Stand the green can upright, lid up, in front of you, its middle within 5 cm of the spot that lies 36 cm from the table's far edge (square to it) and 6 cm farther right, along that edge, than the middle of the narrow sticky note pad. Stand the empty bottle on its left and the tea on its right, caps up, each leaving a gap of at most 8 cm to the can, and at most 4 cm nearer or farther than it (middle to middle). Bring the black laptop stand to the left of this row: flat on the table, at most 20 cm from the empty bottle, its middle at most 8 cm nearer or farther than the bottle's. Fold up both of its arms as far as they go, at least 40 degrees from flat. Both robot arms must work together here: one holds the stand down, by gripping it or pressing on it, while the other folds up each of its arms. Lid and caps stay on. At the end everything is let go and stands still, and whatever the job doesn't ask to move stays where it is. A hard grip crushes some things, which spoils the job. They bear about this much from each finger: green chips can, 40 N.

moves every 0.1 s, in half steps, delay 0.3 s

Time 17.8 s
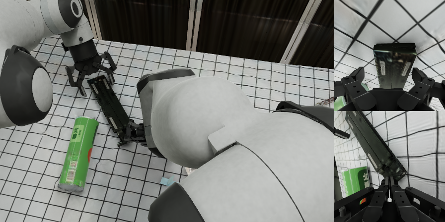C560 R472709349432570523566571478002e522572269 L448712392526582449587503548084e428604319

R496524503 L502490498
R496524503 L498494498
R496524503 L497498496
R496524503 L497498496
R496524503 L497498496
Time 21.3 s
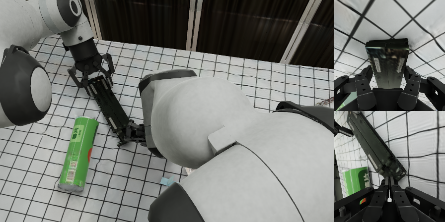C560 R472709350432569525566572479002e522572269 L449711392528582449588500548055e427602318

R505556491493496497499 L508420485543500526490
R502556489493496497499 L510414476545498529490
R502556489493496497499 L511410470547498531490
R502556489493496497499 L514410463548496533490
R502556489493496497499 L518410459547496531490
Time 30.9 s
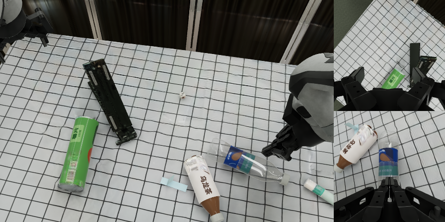C560 R564691331452588496542527586002e557554254 L423636368488597521588500548084e427547239

R500502502502500500540
R500502500502500500540
R496506501502500500540
R494510501502500500540
R490516502502500500540
R488520502502500500540
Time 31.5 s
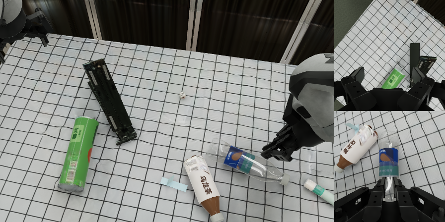C560 R564691331452588496542527586020e557554254 L423636368488597521588500548084e427547239

R485530504502502500534
R481536505502502500521
R479548507504502499509
R477558510
R477568510
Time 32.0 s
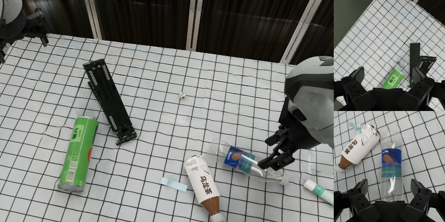C560 R561693330452587495542528587081e556554254 L423636368488597521588500548084e427547239

R480576511e495532559
R481580511e496536563
R483580511
R492570511
R498562512
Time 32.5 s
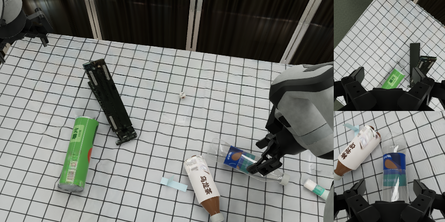C560 R555699329452588496543527586085e555556257 L423636368488597521588500548084e427547239

R502550514
R505540517
R507532519e515520532
R509528521e517520530
R511526519
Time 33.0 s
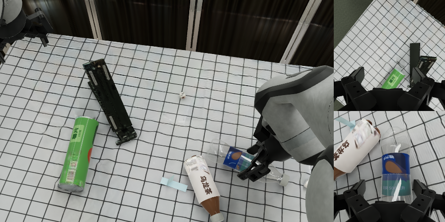C560 R551706328453588495543527586085e554558262 L423636368488597521588500548084e427547239

R513524516
R513524516
R508524515
R504520514
R502514510
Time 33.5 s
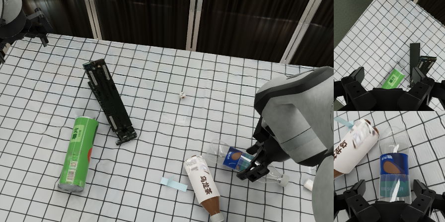C560 R551707329452588496543527586085e555559263 L423636368488597521588500548084e427547239

R499506506
hold
R498494500
R500492498
R500492498
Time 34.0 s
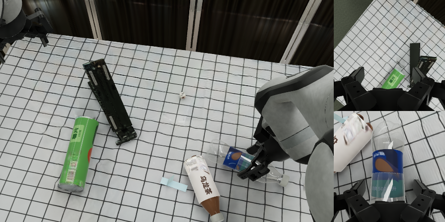C560 R553711330452588497542526587085e556561266 L423636368488597521588500548084e427547239

R500492498
R500492498
R500492498
R500492498
R500492498
R499494496
R499494496
R499496494
R501498494
R501500492
R501500492
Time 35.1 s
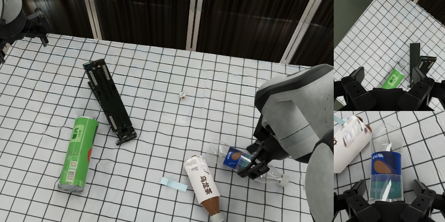C560 R553710331452588497542526587085e556561266 L423636368488597521588500548084e427547239

R499500494
hold
hold
hold
hold
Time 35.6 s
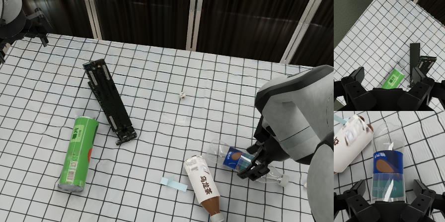C560 R552710330452588497542526587085e556561266 L423636368488597521588500548084e427547239

hold
R500500502498500500460
R500500502498500500460
R500500502498500500460
R500500502498500500460
R500500502498500500460
R500500500498500500460e514500498
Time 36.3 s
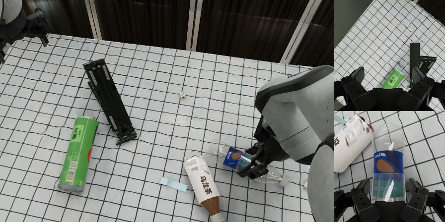C560 R552710330452588497542526587070e556561266 L423636368488597521588500548084e427547239

R500490500498500500460e517494489
R500480500
R502448502
R500420502
R496412499
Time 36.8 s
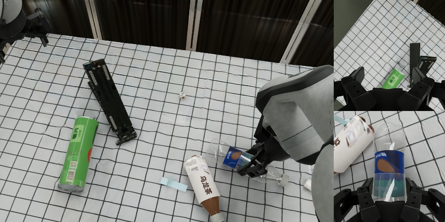C560 R552710330451587497542526587055e556561265 L423636368488597521588500548084e427547239

R495416493
R498444486
R499470482
R501492482
R501500484
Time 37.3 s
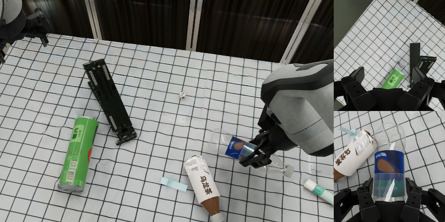C560 R553699333452588498542526587055e557556258 L423636368488597521588500548084e427547239

R502502486
R502500488
R501500492
R501498496
hold
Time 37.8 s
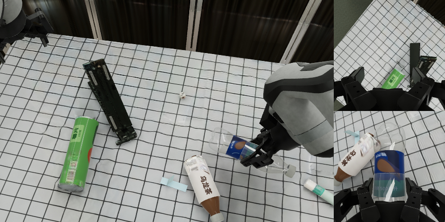C560 R552696332452588498542525587055e558555255 L423636368488597521588500548084e427547239

hold
hold
hold
hold
hold
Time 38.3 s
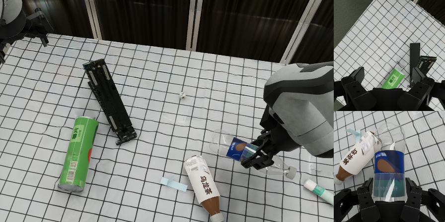C560 R553696330452588497542527586055e558555255 L423636368488597521588500548084e427547239

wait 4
R496500501498504500490
R494500501496506501490
R485496506488520504490
R476492512483532507490
R459486523472554513490
R444480533462570516490
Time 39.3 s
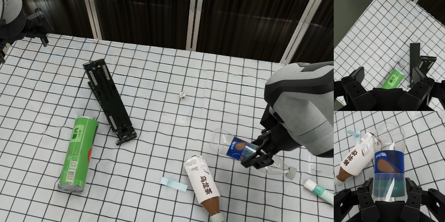C560 R553695331452587497544527586055e558554254 L423636368488597521588500548084e427547239

R430478545453584522490
R423476551449590524490
R422478555443590525490
R422482555439590526490
R422486557435590526490
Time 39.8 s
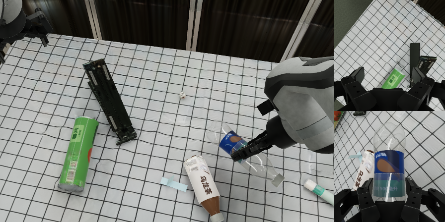C560 R546692332444582496569549553055e557554254 L423636368488597521588500548084e427547239

R422488557434588529490
R422490559430586529490
R422490559428582532490
R424490560424580532490
R423490563422578533490
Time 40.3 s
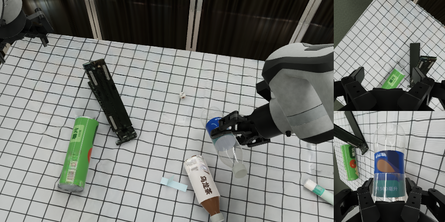C560 R533684337430572501571569484055e556554254 L423636368488597521588500548084e427547239

R423494563420574535490
R421496563420572535490
R423506563419568537490
R423512563419564537490
R424526560426554534490
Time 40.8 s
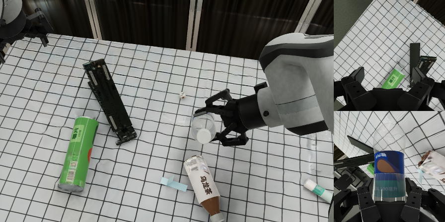C560 R519677343419558507533554423055e555556257 L423636368488597521588500548084e427547239

R426538558436546530490
R429556552453534524490
R432568547468524517490
R442574542481516511490
R451576538491510506490
